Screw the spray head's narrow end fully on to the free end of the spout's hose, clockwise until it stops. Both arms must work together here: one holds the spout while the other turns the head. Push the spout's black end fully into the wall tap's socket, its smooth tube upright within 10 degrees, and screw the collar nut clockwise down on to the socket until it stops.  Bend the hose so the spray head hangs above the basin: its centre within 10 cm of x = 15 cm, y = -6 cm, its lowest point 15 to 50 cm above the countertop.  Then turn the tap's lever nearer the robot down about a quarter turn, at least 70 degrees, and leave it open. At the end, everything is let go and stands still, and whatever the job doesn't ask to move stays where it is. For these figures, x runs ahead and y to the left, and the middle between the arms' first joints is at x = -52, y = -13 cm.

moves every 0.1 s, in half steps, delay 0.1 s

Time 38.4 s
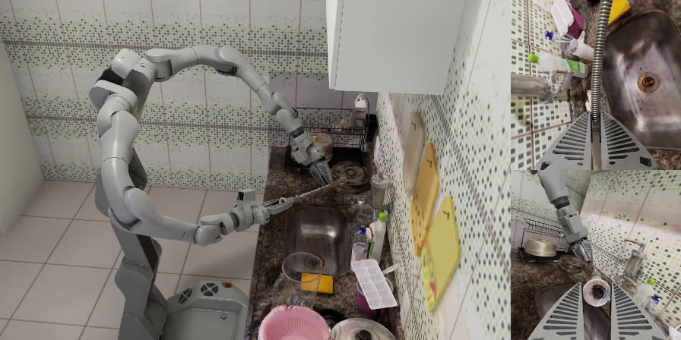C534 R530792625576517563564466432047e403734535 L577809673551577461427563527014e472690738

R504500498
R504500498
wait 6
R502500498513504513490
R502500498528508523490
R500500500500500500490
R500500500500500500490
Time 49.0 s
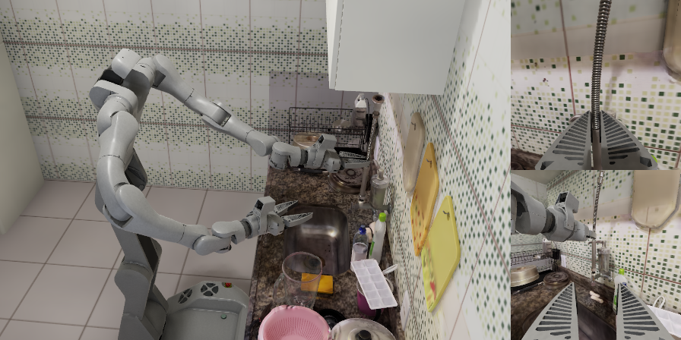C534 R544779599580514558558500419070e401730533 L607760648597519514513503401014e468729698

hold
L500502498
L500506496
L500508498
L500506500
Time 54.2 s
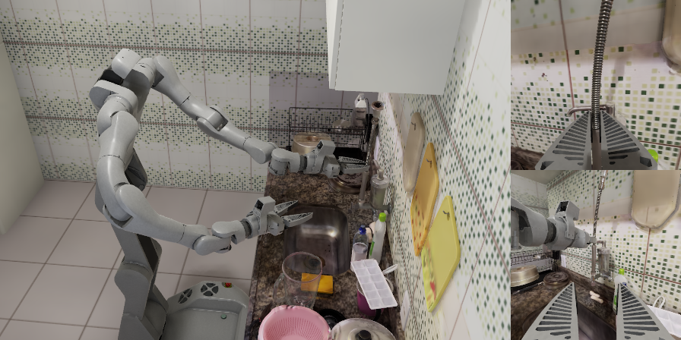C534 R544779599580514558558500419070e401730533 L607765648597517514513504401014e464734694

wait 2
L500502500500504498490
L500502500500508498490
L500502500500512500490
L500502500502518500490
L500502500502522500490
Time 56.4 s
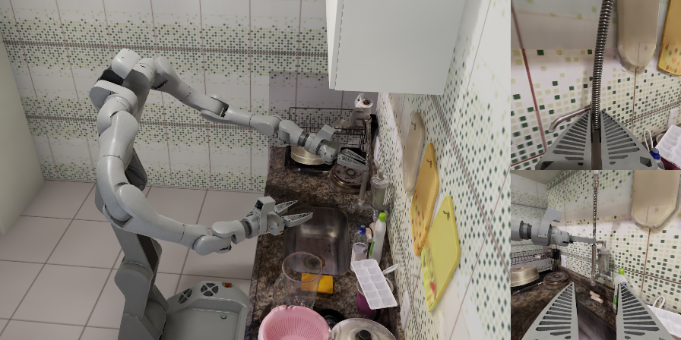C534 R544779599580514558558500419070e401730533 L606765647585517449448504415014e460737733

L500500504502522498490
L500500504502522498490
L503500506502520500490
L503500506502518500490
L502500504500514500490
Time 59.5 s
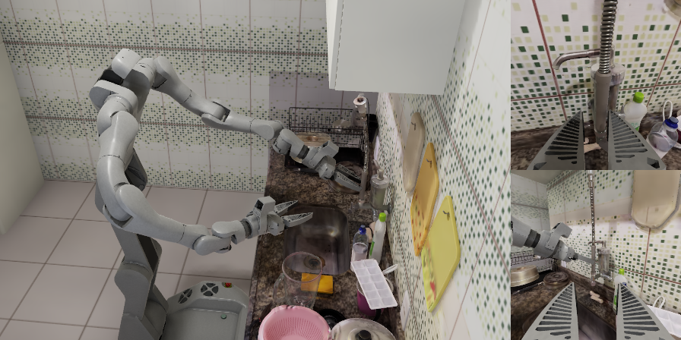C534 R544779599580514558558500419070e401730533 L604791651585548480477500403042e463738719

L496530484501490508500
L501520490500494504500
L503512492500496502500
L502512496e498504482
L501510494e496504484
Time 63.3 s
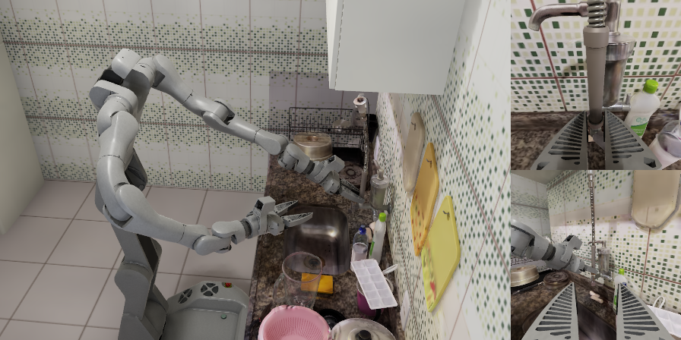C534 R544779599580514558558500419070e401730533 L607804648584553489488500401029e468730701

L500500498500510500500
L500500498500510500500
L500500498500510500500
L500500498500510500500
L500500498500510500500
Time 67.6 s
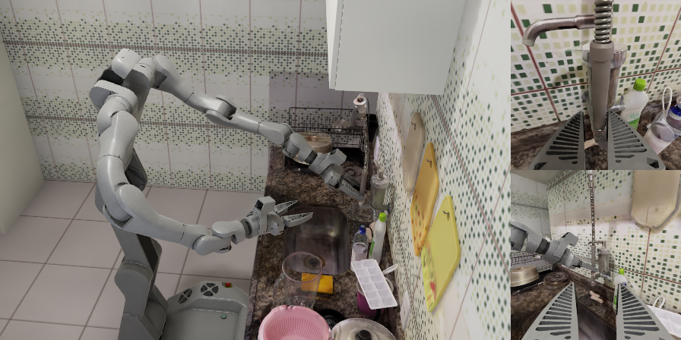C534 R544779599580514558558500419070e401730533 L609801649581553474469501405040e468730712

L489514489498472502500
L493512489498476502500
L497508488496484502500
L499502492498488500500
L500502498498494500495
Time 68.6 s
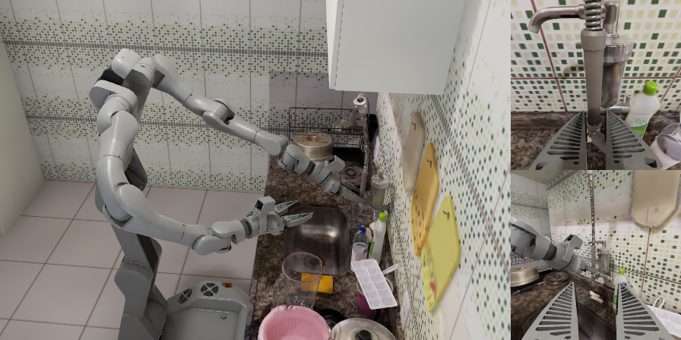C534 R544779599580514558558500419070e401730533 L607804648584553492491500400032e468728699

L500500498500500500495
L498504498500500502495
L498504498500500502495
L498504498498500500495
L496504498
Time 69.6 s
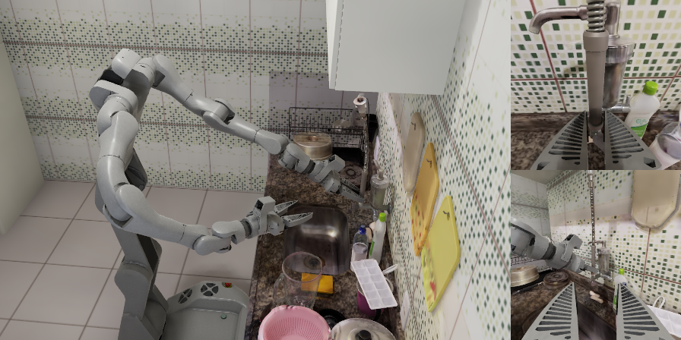C534 R544779599580514558558500419070e401730533 L608803648584553489488500401028e468729701

L498504498500510500500
L498504498498510500500
L498504498498510500500
L496504498500510500500
L496504498500510502500
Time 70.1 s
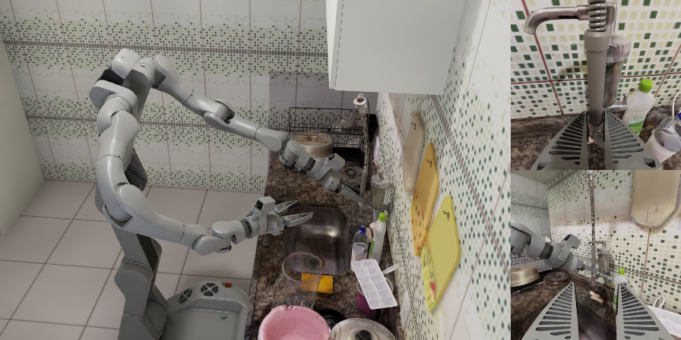C534 R544779599580514558558500419070e401730533 L608803648583553482479499402028e467731706

L498504500500510502500
L498504498500510500500
L498504498500510500500
L498504500500510500500
L498504500500510502500
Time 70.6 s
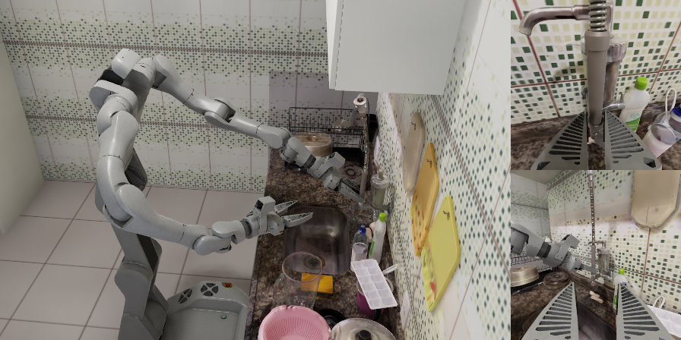C534 R544779599580514558558500419070e401730533 L608803648581553475471499404028e468731710

L498504500502510502500
L498504500502510500500
L498504500500510500500
L498504500500510500500
L498504500502510500500
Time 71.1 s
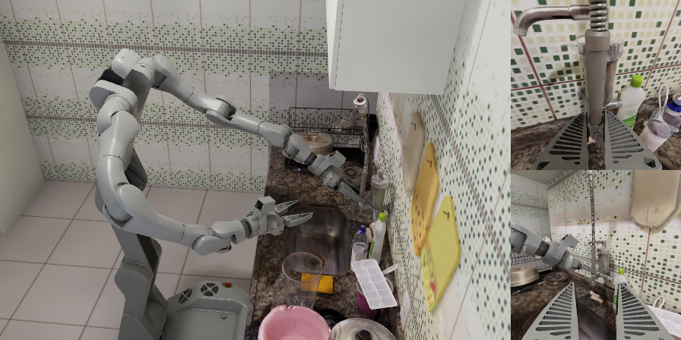C534 R544779599580514558558500419070e401730533 L607803648579553468463499407028e468730713

L498504500502510500500
L498504500500510500500
L498504500500510502500
L498504500500510502500
L498504500500510500500
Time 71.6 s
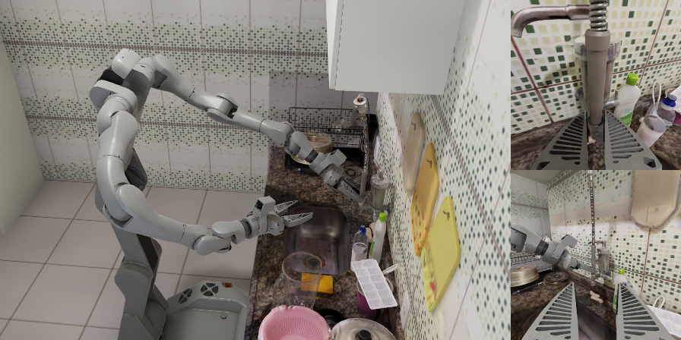C534 R544779599580514558558500419070e401730533 L607803647576553462456499410028e469728715

L498504500502510500500
L498504500502510500500
L498504500500510500500
L498504500500508500500
L498504500502506500500
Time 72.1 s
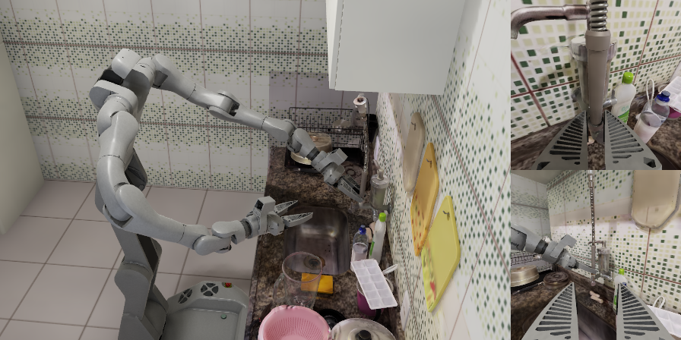C534 R544779599580514558558500419070e401730533 L607803647572553456449499414028e471725715

L498504500
L498504500
L498504500
L498504500
L498504500
L498504500
L498504500
L498504500
L498504500500502500514
L498504500500502500514
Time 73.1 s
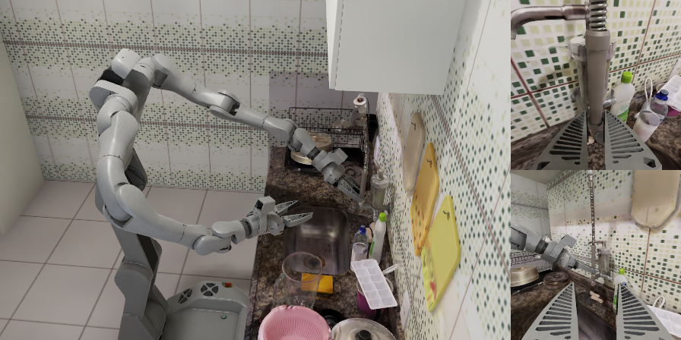C534 R544779599580514558558500419070e401730533 L607804647572553454447499415030e471724714

L502500502502500500509
L504496500
hold
hold
hold
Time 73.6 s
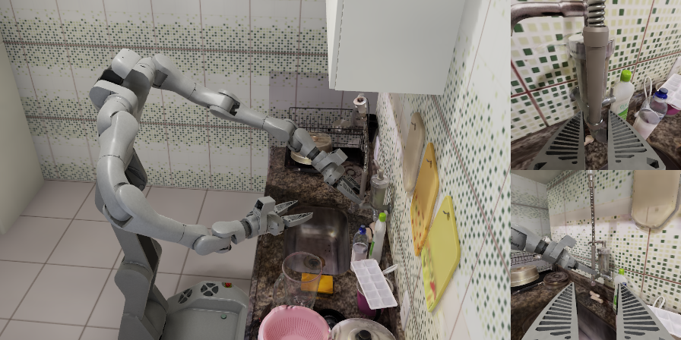C534 R544779599580514558558500419070e401730533 L607804647571553454447499415040e471724714

L500496500500496500500
L500492500500494500500
L496502502498486502500
L494506505498478502500
L490510497498474502500
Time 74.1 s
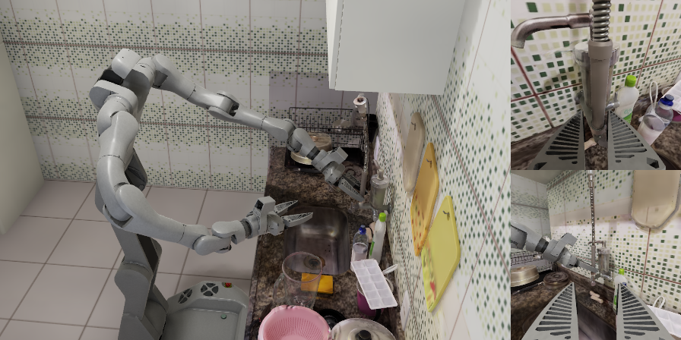C534 R544779599580514558558500419070e401730533 L608801648576552461454500411040e470726715

L489512491498470504500
L489512487498470504500
L488512485498470502500
L489514487498472502500
L490510485496476502500
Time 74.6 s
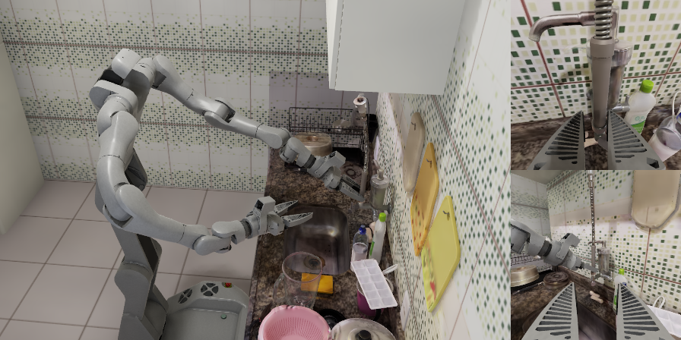C534 R544779599580514558558500419070e401730533 L608802649583553483480501402040e468731707

L493510487496484502500
L499504490498490500500
L500502496498494500495
L502498496498498500495
L502498498498500500495
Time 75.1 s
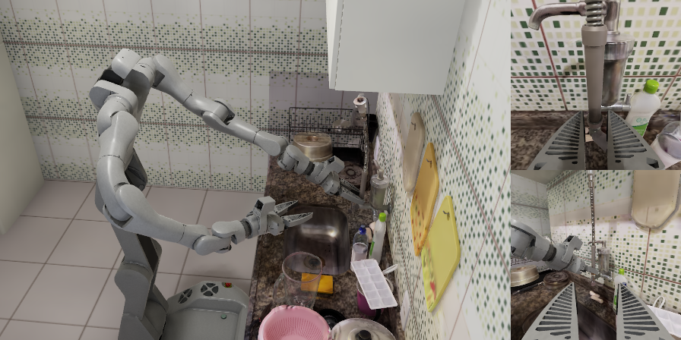C534 R544779599580514558558500419070e401730533 L607804648584553492491500400038e468728699

L500498498498500500495
L500498498498500500495
L498506502500500502495
L496506500500500502495
L498500496500500500495
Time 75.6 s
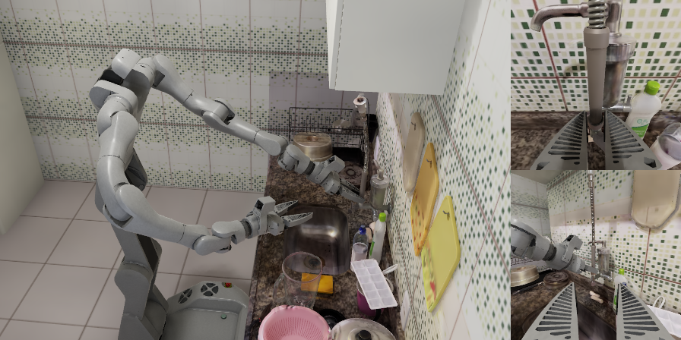C534 R544779599580514558558500419070e401730533 L607804648584553492491500400029e468728699

L500500496500500500495
L500500498500500500495
L500500498500502500508
L500500498500504500500
L500500498500508500500
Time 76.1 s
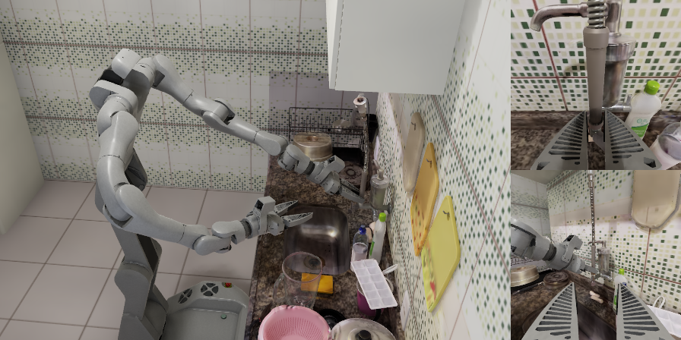C534 R544779599580514558558500419070e401730533 L607804648584553492490500400028e468728699

L500500498498510500500
L500500498498510500500
L500500498500510500500
L500500498500510500500
L500500498500512500500
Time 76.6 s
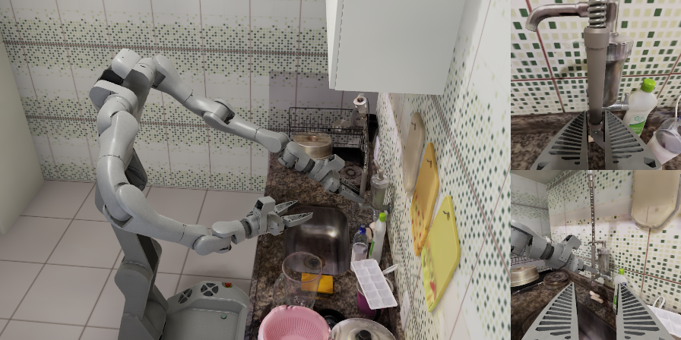C534 R544779599580514558558500419070e401730533 L607804648583553485483499401028e468731704

L498500498500512500500
L498500498500510500500
L498500498500510500500
L500500498500510500500
L500500498500510500500
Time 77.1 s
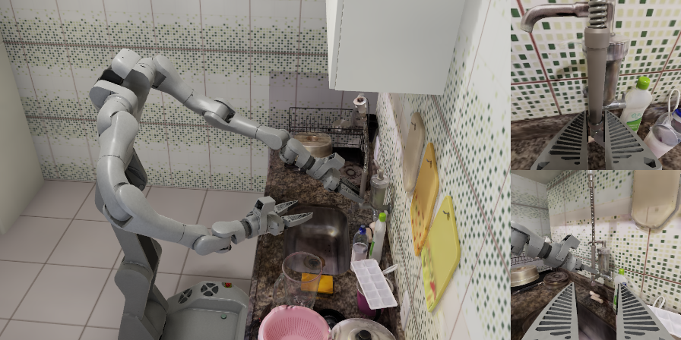C534 R544779599580514558558500419070e401730533 L607804648582553478475499403028e467732709

L498500498500512500500
L498500498500512500500
L498500500502512500500
L498500500502510500500
L500500500500510500500
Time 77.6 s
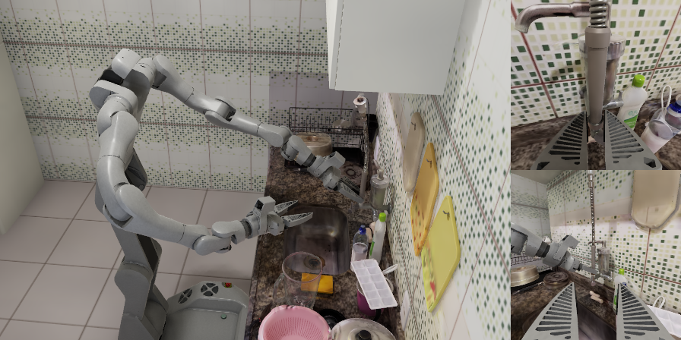C534 R544779599580514558558500419070e401730533 L607804648580553471467499406029e468731712

L500500498500512500500
L500500500502512500500
L498500500502510500500
L498500500500510500500
L500500500500510500500
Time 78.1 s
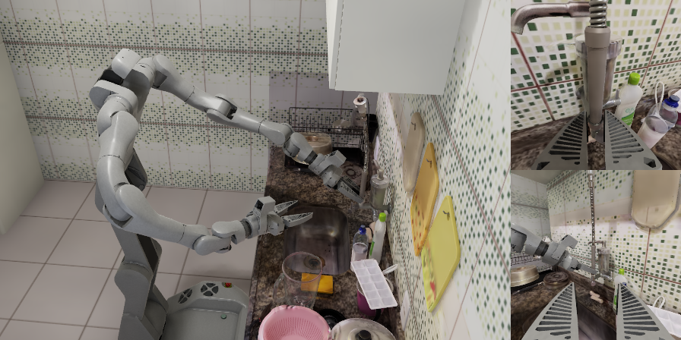C534 R544779599580514558558500419070e401730533 L607804648577553464459499409029e469729714

L500500500500510500500
L500500500502510500500
L500500500502512500500
L498500500500512500500
L498500500500510500500
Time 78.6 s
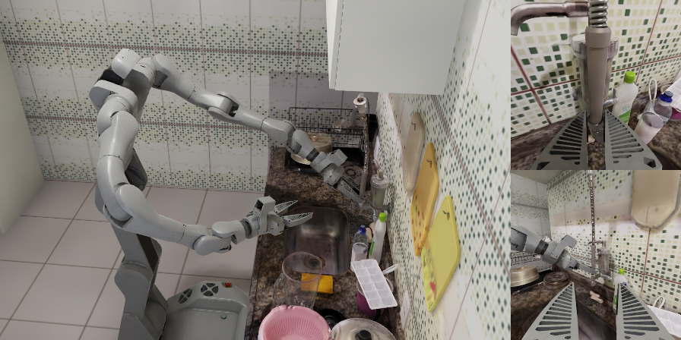C534 R544779599580514558558500419070e401730533 L607804647573553458451499413029e470726714

L500500500502508500500
L500500500502506500500
hold
hold
hold
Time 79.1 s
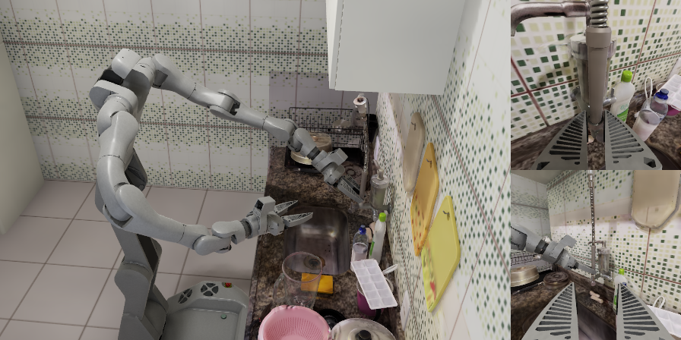C534 R544779599580514558558500419070e401730533 L607804647571553455447499415029e471723714

hold
L500500500500502500514
L500500500500500500513
L500498502500500498508
hold
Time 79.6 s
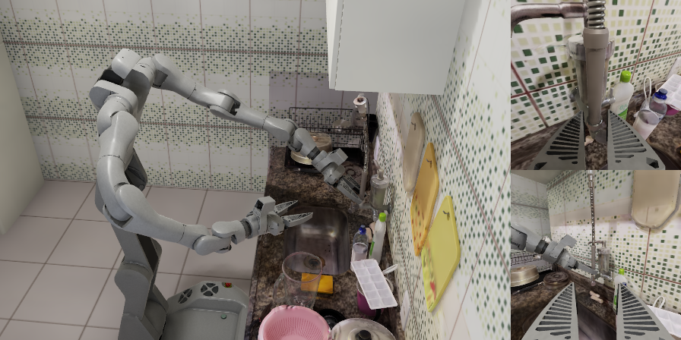C534 R544779599580514558558500419070e401730533 L607803647571553454446499416039e471723714

L499506508
hold
L500496500500496500500
L500494500500492500500
L498498500500486502500
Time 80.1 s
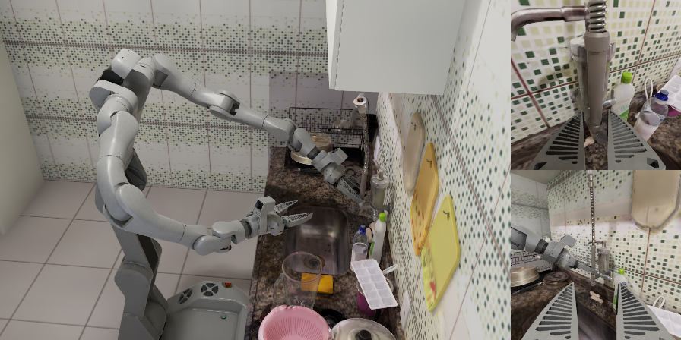C534 R544779599580514558558500419070e401730533 L607803647572553456448500415040e471725714

L496502500500480502500
L493504495498474502500
L491506489498470502500
L491508487498470502500
L491508487498470502500
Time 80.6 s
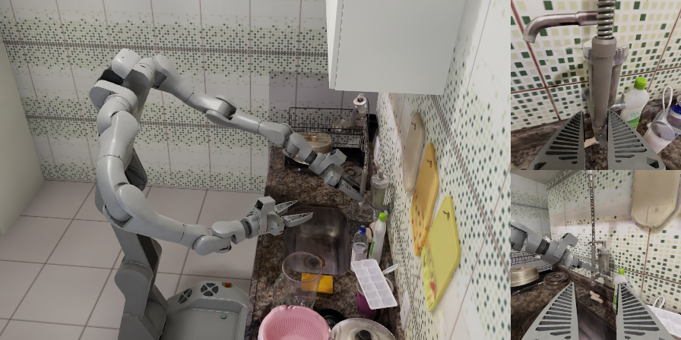C534 R544779599580514558558500419070e401730533 L608802649580553474469500405040e468730712

L493506487498472500500
L494504484498476500500
L499500486498484500500
L501496488498490498500
L503494494498494498495
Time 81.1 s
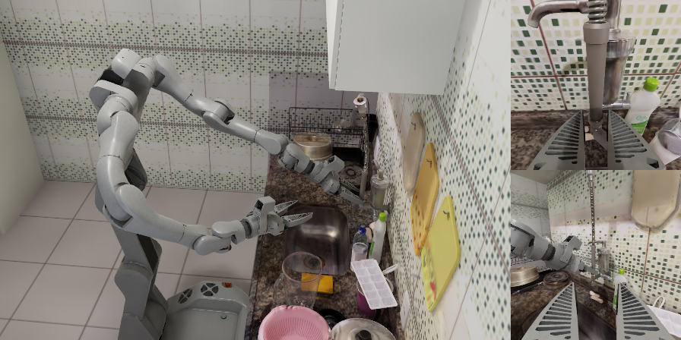C534 R544779599580514558558500419070e401730533 L607805648584554491489500401040e468729701

L504494496498498498495
L504490500500500498495
L504494500500500498495
L500500502500500500495
L500498500500500500495
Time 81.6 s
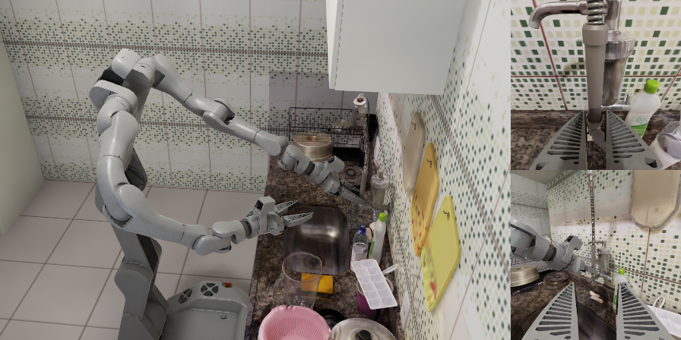C534 R544779599580514558558500419070e401730533 L607804648584554492491499400032e468728699

L502496498500500500495
L500500498500500500495
L500500498498500500495
L500500498498500500495
L500500496500500500495
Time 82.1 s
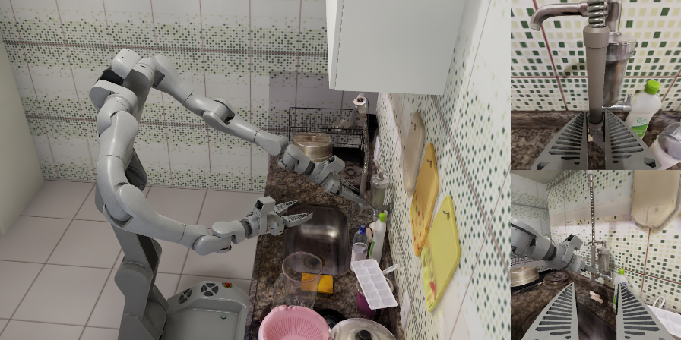C534 R544779599580514558558500419070e401730533 L607804648584554492491499400029e468728699

L500500496500502500508
L500500498500504500500
L500500498498508500500
L500500498498510500500
L500500498500512500500
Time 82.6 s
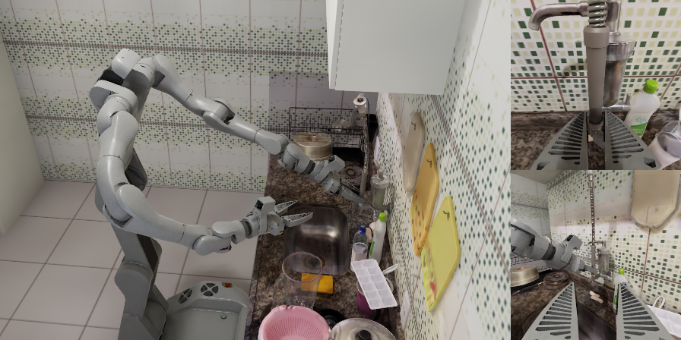C534 R544779599580514558558500419070e401730533 L607804648584554489488499401029e468729701

L500500498500512500500
L500500498500510500500
L500500498500510500500
L498500498498510500500
L498500498498510500500
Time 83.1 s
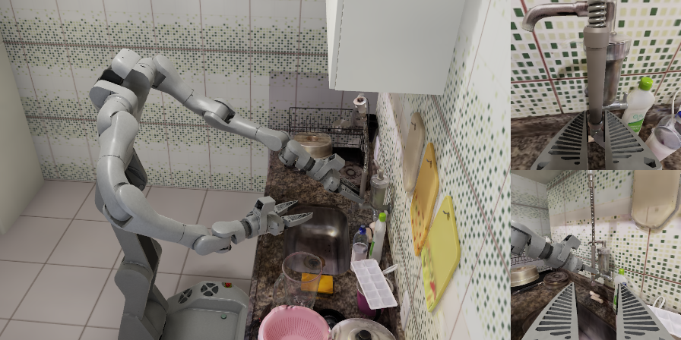C534 R544779599580514558558500419070e401730533 L607804648582554482479499402029e468731706

L500500498500510500500
L500500498500512500500
L498500498500512500500
L498500498500510500500
L498500498500510500500
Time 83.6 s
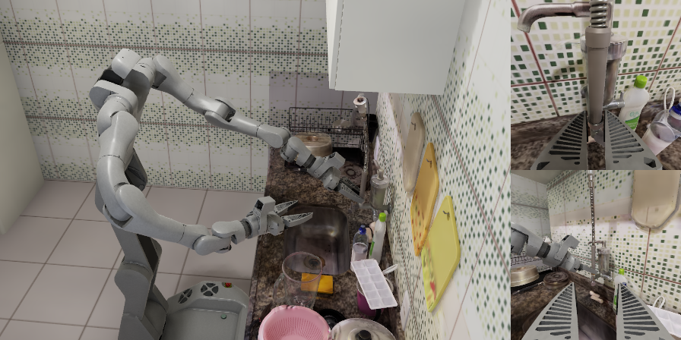C534 R544779599580514558558500419070e401730533 L607804648581553474470499405029e468731711

L500500498500512500500
L500500498502512500500
L500500498500510500500
L500500498500510500500
L500500498500510500500
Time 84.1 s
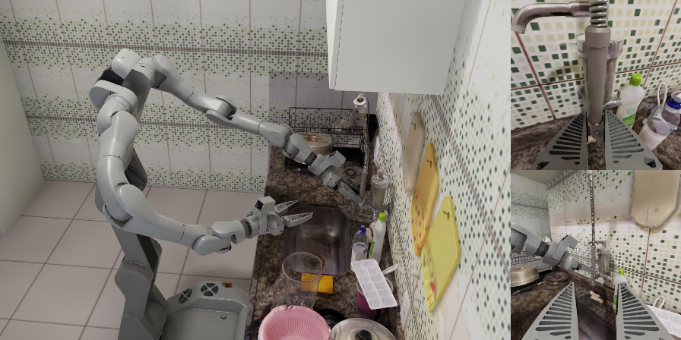C534 R544779599580514558558500419070e401730533 L607804648578553467462499408029e468730713

L498500498500510500500
L498500498500510500500
L500500498500510500500
L500500498500508500500
hold
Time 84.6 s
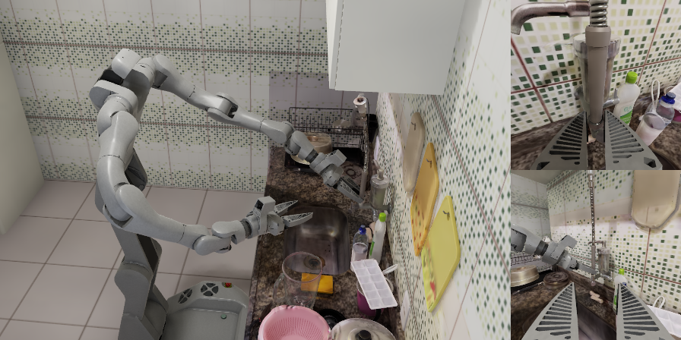C534 R544779599580514558558500419070e401730533 L607804648575553461454499411029e469728715

hold
hold
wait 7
L500500498500506500500
L500500498500508500500
L500498498500506500500
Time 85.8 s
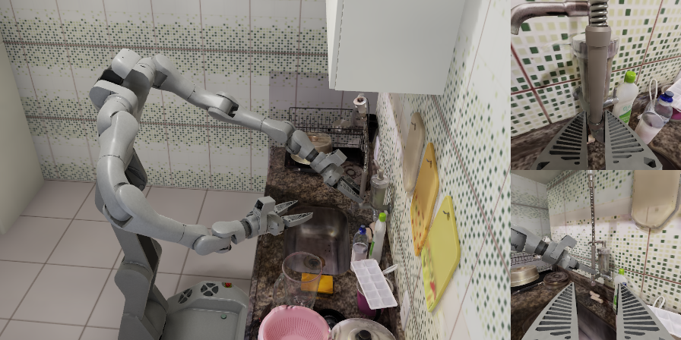C534 R544779599580514558558500419070e401730533 L607804648574553459452499412029e470727715

L500498498500506500500
L500500498500506500500
L500498498500506500500
L500498498500506500500
hold
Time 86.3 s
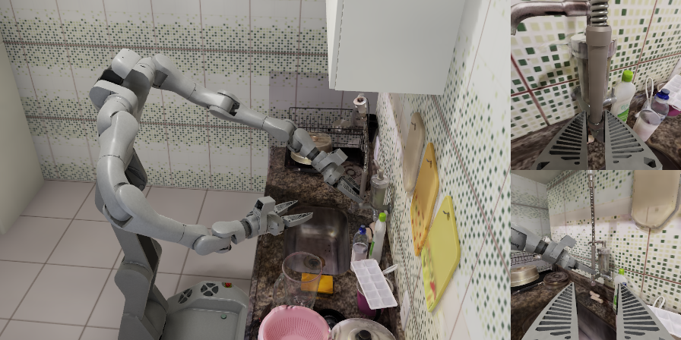C534 R544779599580514558558500419070e401730533 L607804648572553455447499415029e471724714

hold
L500498498502500498506
hold
hold
hold
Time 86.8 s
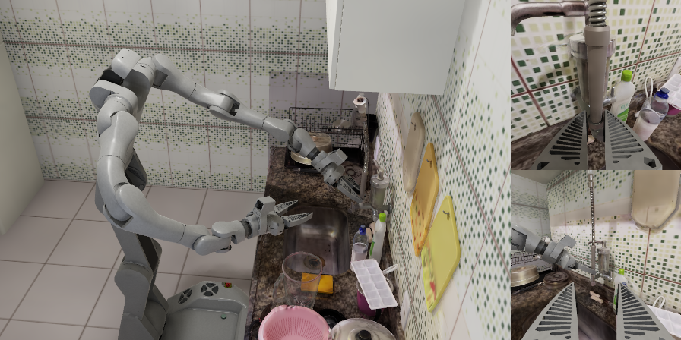C534 R544779599580514558558500419070e401730533 L607804648572553455447500415029e471724714

hold
L500500498500502500514
L500500498500502500513
L502498500500500500508
L502496502
hold
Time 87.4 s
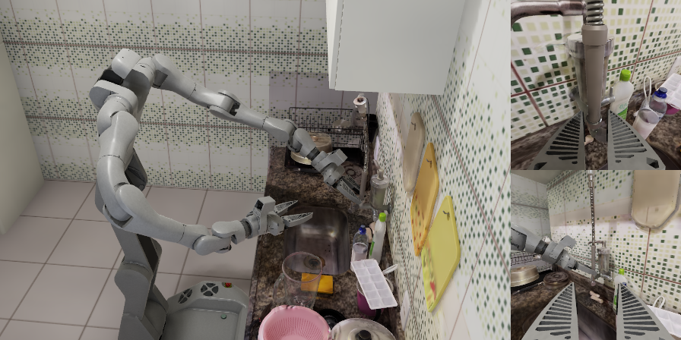C534 R544779599580514558558500419070e401730533 L607804647571553454446499416040e471724714

L500502504
L499502506500496502500
L500496504500492502500
L496500500498484502500
L496502498498478500500
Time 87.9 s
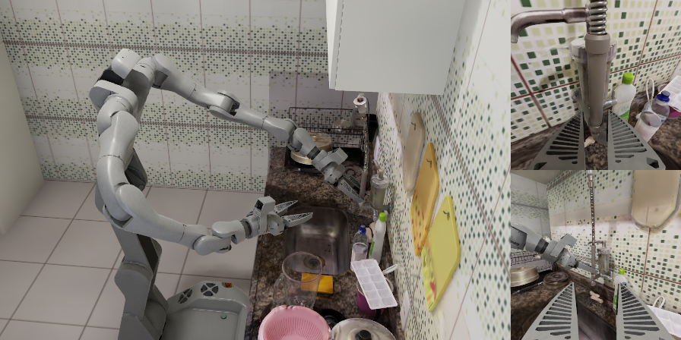C534 R544779599580514558558500419070e401730533 L608802648573553458450500413040e470725714

L491506495500474502500
L491506491498470502500
L491506487498470502500
L491506487498470502500
L493506487498474502500
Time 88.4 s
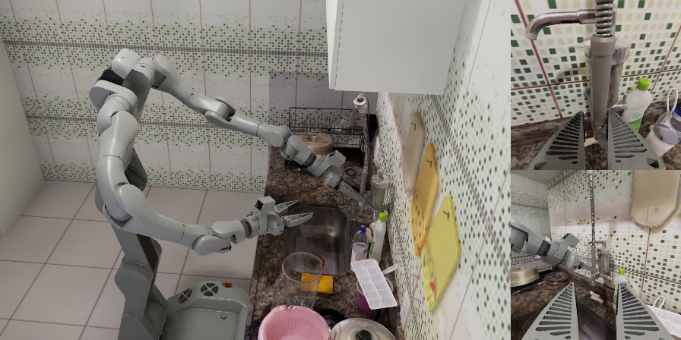C534 R544779599580514558558500419070e401730533 L608802649582553478474500403040e468731710

L495504486498476500500
L499498488498482498500
L501498486498490498500
L501496494498494500495
L504492498500498500495
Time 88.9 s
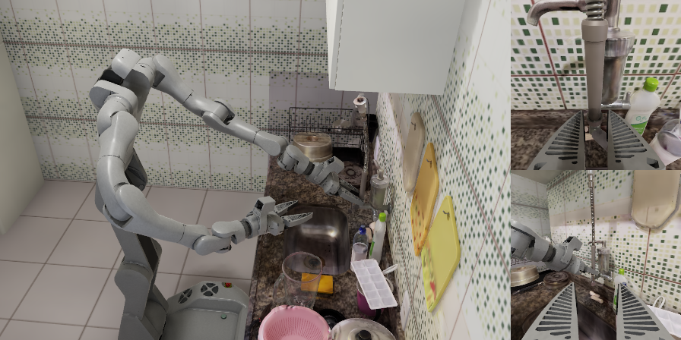C534 R544779599580514558558500419070e401730533 L607805648584554491490499401039e468729699

L504492500500500498495
L502494500500500498495
L502496500500498498495
L500498500500498500495
L500496498500500500495
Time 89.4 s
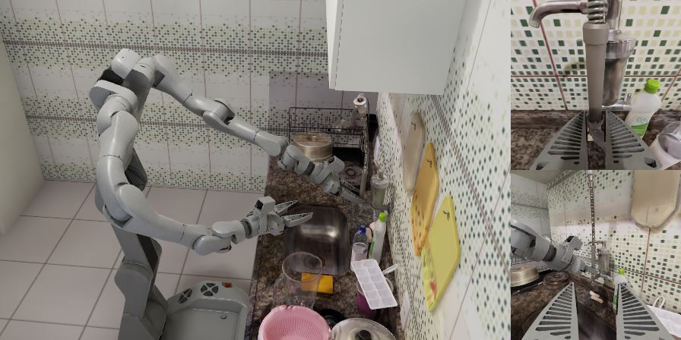C534 R544779599580514558558500419070e401730533 L607805648584554492491499400030e468728698

L502496496498500500495
L502496496498500500495
L502496496498500500495
L500496498500502500508
L500496498500504500500
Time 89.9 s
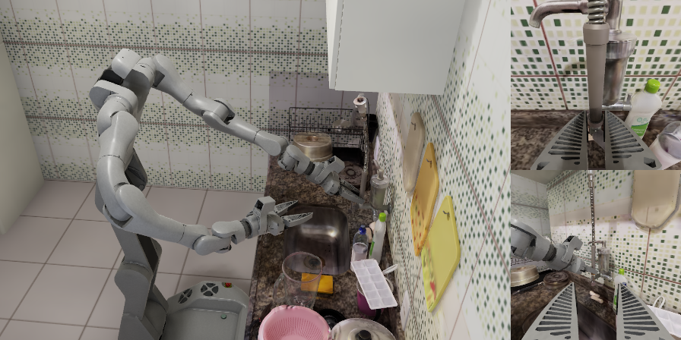C534 R544779599580514558558500419070e401730533 L607805648584554492491500400029e468728699

L502496496498508498500
L502498496498510498500
L502498498498510500500
L502498498500510500500
L500498498500510500500
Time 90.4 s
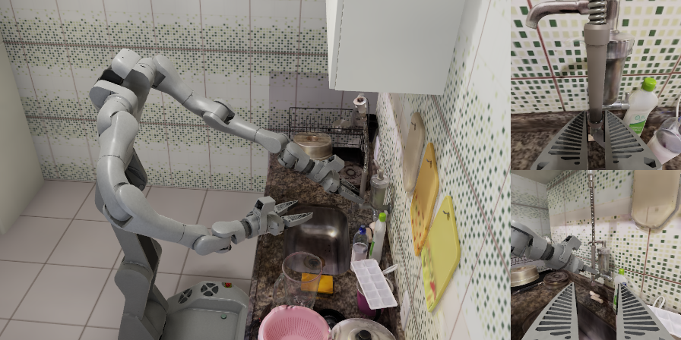C534 R544779599580514558558500419070e401730533 L607805648583554486484499401029e468731703

L500498498498512500500
L500498498498512500500
L500498498500510498500
L500498498500510498500
L500498498500510500500
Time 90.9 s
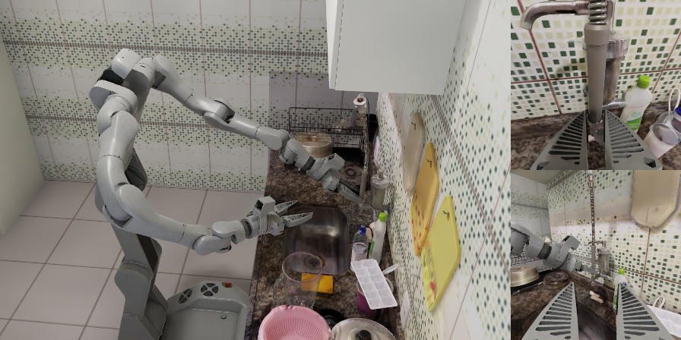C534 R544779599580514558558500419070e401730533 L607804648582553478475499403029e467732708

L500498498500510500500
L500498498500510500500
L502498498500510500500
L502498498500512500500
L500498498500512500500
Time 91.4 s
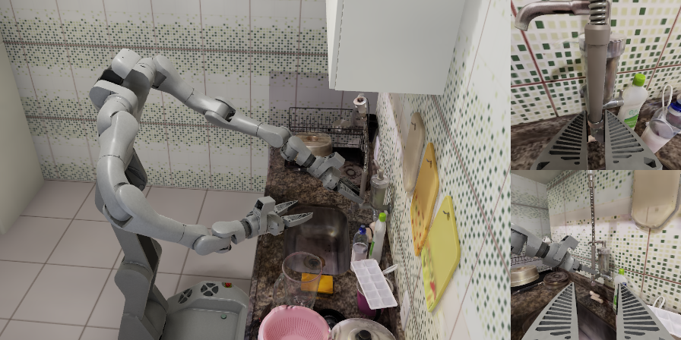C534 R544779599580514558558500419070e401730533 L607804648580553472467499406029e468731712

L500498498500510500500
L500498498500510500500
L500498498500510500500
L502498498500510500500
L502498498498510500500
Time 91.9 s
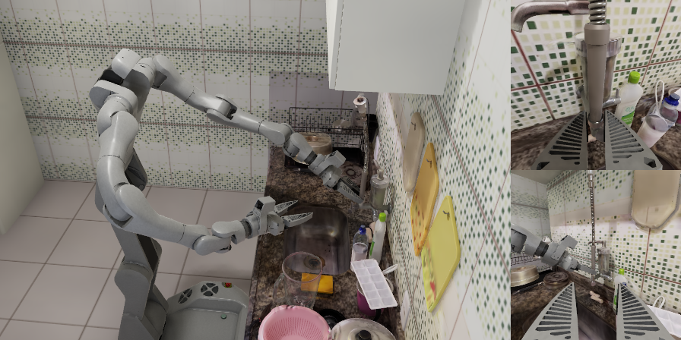C534 R544779599580514558558500419070e401730533 L607804648577554465459499409029e469729714

L502496498498508500500
L500496498500506498500
hold
hold
hold
